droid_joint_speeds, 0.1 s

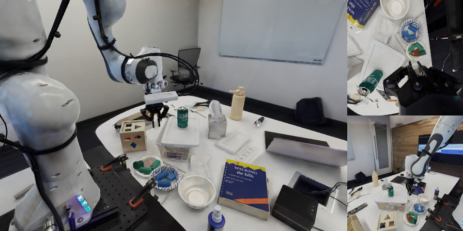R joints 10 4 5 -152 -3 155 -52, 406 106 248, -1 -2 -100, -92 38 1, 24. Camera -20 -459 646, 62 64 -45, 71 -70 -2

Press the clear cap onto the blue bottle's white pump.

[-0.12, -0.13, -0.13, -0.16, 0.02, 0.03, -0.18, 0.99]
